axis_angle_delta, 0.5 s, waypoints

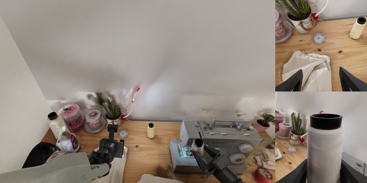R 450 -186 332, 84 54 1, 51 -80 33, 45. L 529 167 248, 77 -8 -64, -11 -99 -1, 55. Base. Camera 153 62 857, 79 0 -61, 1 -100 1

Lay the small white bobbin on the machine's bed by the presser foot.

right position: -0.3 -5.7 0.9; rotation: 0.60 0.68 0.43 5.3; gripper: 3.0
left position: 3.0 3.7 -2.2; rotation: -0.06 -0.11 0.99 10.4; gripper: 5.6
base: 0.0 0.0 0.0
